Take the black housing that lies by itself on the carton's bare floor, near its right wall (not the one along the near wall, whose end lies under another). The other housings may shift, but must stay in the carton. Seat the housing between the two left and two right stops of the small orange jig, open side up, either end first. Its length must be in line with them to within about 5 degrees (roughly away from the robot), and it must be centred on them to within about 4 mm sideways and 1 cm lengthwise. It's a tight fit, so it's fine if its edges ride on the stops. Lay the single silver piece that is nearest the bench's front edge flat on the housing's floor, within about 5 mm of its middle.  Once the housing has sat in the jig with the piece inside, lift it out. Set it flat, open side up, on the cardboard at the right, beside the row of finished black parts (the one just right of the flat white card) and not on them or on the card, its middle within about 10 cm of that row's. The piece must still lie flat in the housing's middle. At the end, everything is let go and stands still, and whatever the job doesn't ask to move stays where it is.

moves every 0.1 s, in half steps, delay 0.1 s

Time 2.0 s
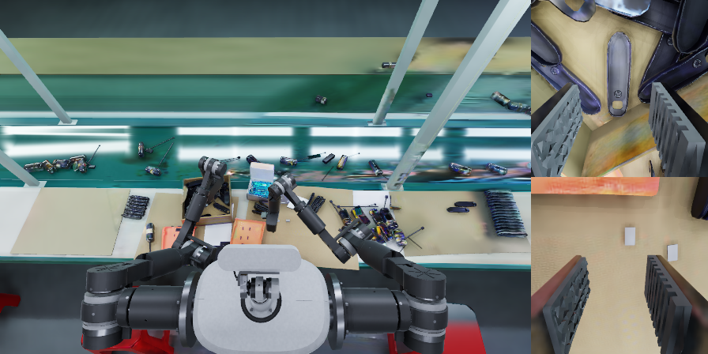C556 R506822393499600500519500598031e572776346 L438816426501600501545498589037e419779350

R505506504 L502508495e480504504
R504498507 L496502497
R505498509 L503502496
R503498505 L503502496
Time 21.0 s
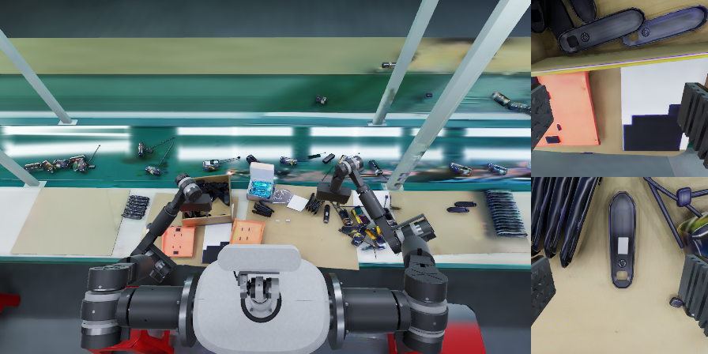C556 R573819416500600500598500479071e624769351 L422807400501600500600499498070e379785346

hold
hold
hold
hold
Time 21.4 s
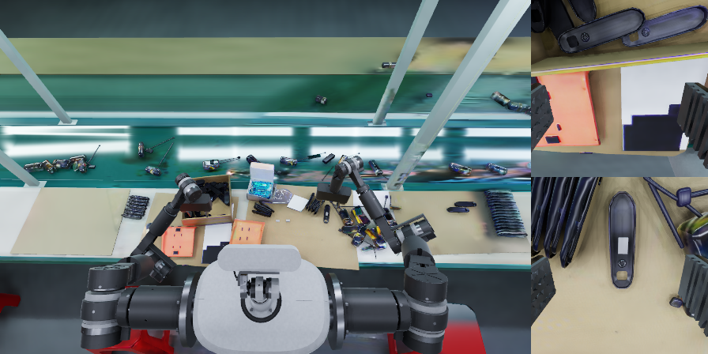C556 R573819416500600500598500479071e624769351 L422807400501600500600499498070e379785346

hold
hold
hold
hold
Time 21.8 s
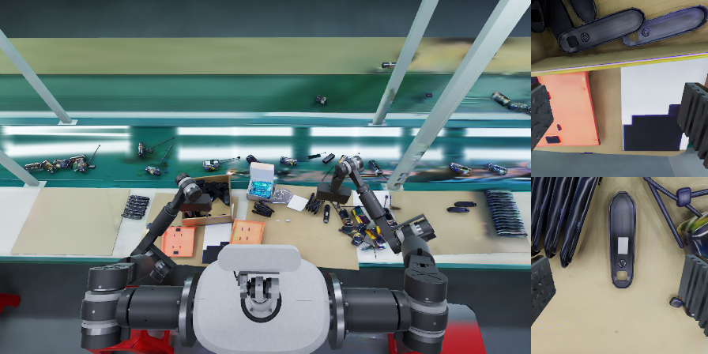C556 R573819416500600500598500479071e624769351 L422807400501600500600499498070e379785346

hold
hold
hold
hold
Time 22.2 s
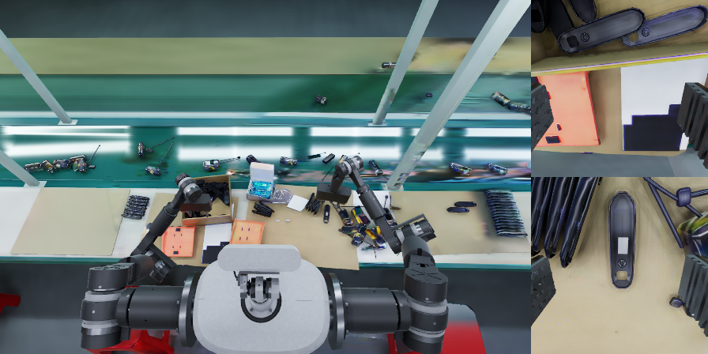C556 R573819416500600500598500479071e624769351 L422807400501600500600499498070e379785346

done
